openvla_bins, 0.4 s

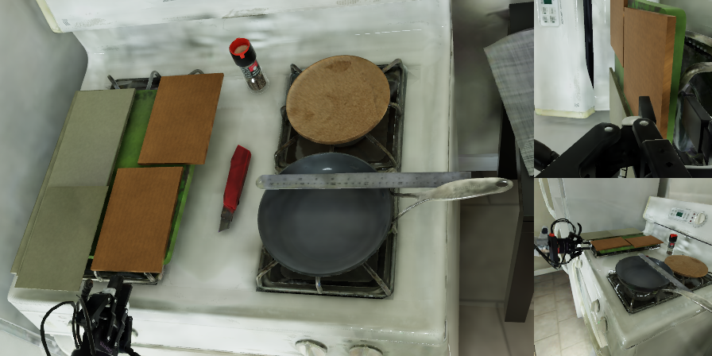R -236 175 982, 17 -82 55, 25 58 78, 28. Camera 901, -28 -47 -84

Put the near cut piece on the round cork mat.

129 118 134 129 129 127 79
